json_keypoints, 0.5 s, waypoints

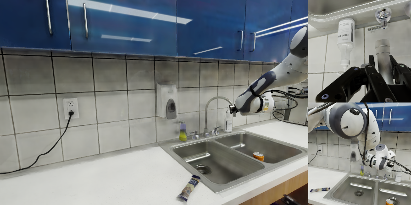R 713 -462 226, 74 -27 -61, 33 94 -2, 24. Camera -45 467 450, 92 -38 -13, -39 -92 -3
{"arm": {"points": [623.7, -429.5, 300.0, 705.5, -482.6, 226.7, 720.0, -440.9, 225.9]}}

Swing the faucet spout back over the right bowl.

{"arm": {"points": [662.1, -487.9, 294.6, 747.6, -540.6, 225.2, 762.0, -498.8, 225.3]}}
